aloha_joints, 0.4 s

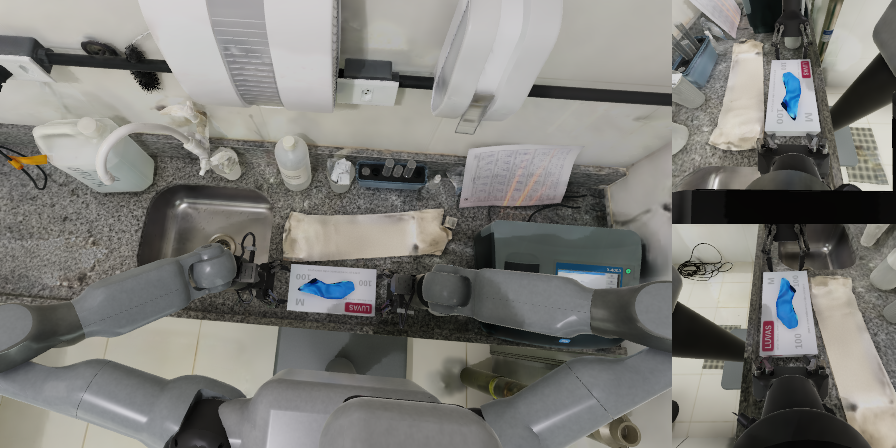R joints 62 45 -120 133 74 -27 -9, 272 -71 33, 0 37 -93, 100 0 0, 76. L joints 112 19 -50 -127 -43 20 31, 271 170 34, 1 -49 -87, -100 -2 0, 77. Camera 171 31 1082, 26 2 -96, 9 -100 0
[1.953, 0.336, -0.878, -2.225, -0.744, 0.352, 0.547, 0.86, 1.079, 0.791, -2.100, 2.314, 1.290, -0.463, -0.162, 0.85]

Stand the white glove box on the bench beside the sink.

[1.964, 0.338, -0.884, -2.225, -0.746, 0.338, 0.543, 0.86, 1.087, 0.812, -2.120, 2.314, 1.299, -0.424, -0.152, 0.85]
